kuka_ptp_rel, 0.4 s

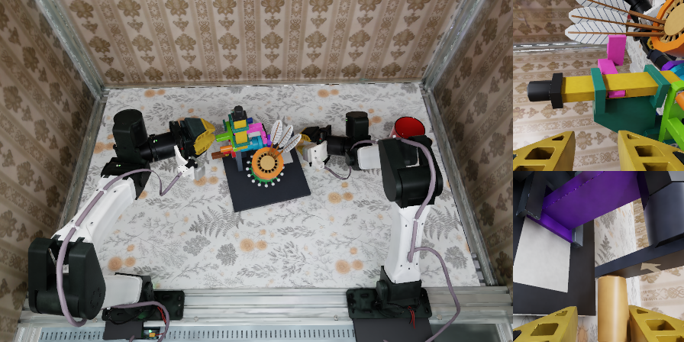R joints 4 123 63 25 -55 -95, 457 -113 62, 36 87 -33, 52 11 85, 30. L joints -10 75 49 11 57 104, 339 123 278, 41 -90 -15, -6 14 -99, 26. Camera -161 0 965, 50 2 -87, 0 -100 -2

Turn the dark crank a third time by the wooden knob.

R: PTP_REL {A1 -4.47, A2 -4.77, A3 -1.83, A4 -7.62, A5 -3.13, A6 -5.20}
R: GRIP(30.6)
L: GRIP(26.1)
